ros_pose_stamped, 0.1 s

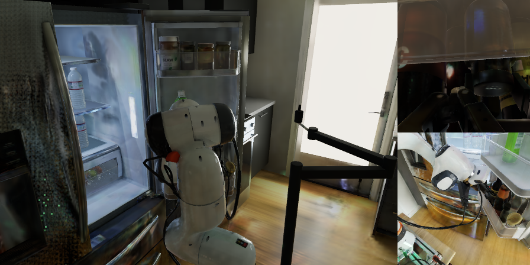R 431 -378 155, 46 -49 -74, 74 68 1, 42. Camera -406 456 789, 65 -68 -34, -72 -69 0
pose: {position: {x: 0.4313, y: -0.3785, z: 0.1547}, orientation: {x: 0.376, y: 0.853, z: -0.141, w: 0.333}}
gripper: {position: 0.0422}

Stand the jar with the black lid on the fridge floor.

pose: {position: {x: 0.4288, y: -0.3777, z: 0.1599}, orientation: {x: 0.374, y: 0.853, z: -0.145, w: 0.332}}
gripper: {position: 0.0021}
